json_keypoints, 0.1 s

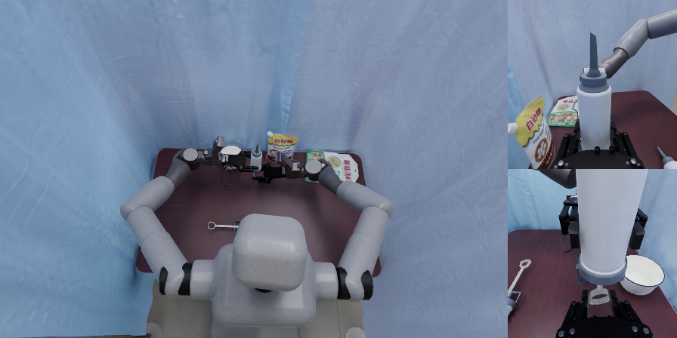R 490 24 125, 5 95 -31, 100 -5 1, 32. L 488 26 232, -5 -100 -3, -100 5 -1, 43. Camera -124 41 1285, 48 -1 -88, 2 -100 2
{"right": {"points": [484.1, -89.7, 162.7, 463.8, 25.4, 124.7, 516.1, 22.8, 125.3]}, "left": {"points": [493.7, 145.4, 234.6, 456.3, 27.1, 231.1, 519.5, 24.0, 232.0]}}

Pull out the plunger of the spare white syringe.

{"right": {"points": [483.3, -90.6, 133.3, 479.2, 23.3, 94.6, 499.2, 22.3, 94.7]}, "left": {"points": [493.8, 145.4, 234.5, 477.9, 26.0, 231.4, 497.9, 25.0, 231.7]}}
